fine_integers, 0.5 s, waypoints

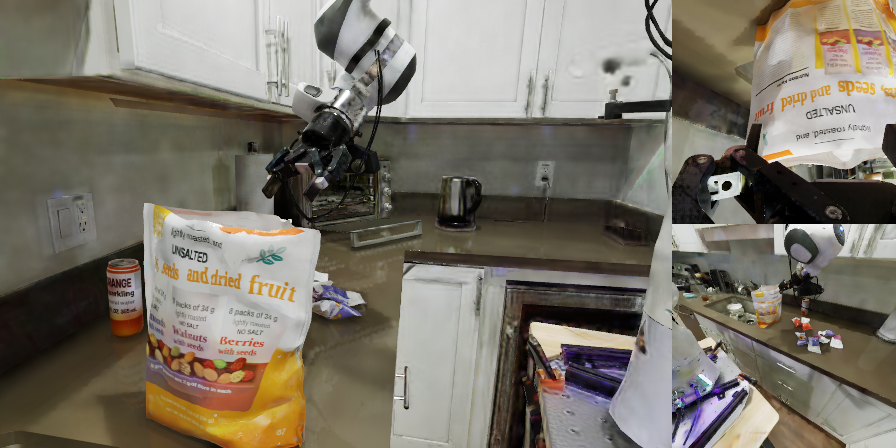R 535 -17 273, 20 72 -67, -95 30 4, 88. Camera 236 527 366, 35 -91 -21, -93 -36 1
53497,-1741,27330,-14069,19473,6741,8843

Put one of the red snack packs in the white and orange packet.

64181,-11663,11635,-14063,24657,2502,8851
